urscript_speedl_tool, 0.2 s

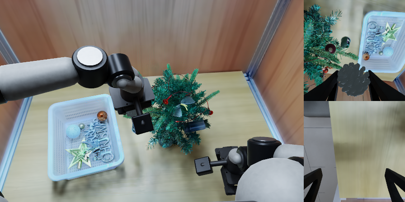R 233 684 260, -1 100 -2, -5 2 100, 89. L -49 517 389, -7 98 16, -94 -1 -33, 40. Camera 882, 1 78 63, 100 -1 0

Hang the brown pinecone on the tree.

speedl(in_tool([0.011, -0.002, -0.001, -0.02, 0.00, -0.01]), a=5) # right
rq_move(2) # right
speedl(in_tool([0.056, -0.232, -0.071, -0.22, -0.25, 0.39]), a=5) # left
rq_move(171) # left
